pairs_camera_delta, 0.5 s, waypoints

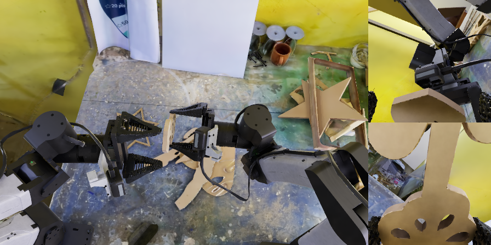R -24 14 699, -99 -10 4, 9 -96 -28, 79. L -57 52 593, 100 0 1, -1 76 65, 93. Camera 834, 0 -48 -88

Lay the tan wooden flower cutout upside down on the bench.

R: position x=+11 y=-42 z=+81 rotation rx=-5.9 ry=+18.1 rz=+5.4 grip=-41 | L: position x=-24 y=+2 z=+10 rotation rx=+1.6 ry=-1.1 rz=-4.2 grip=+1
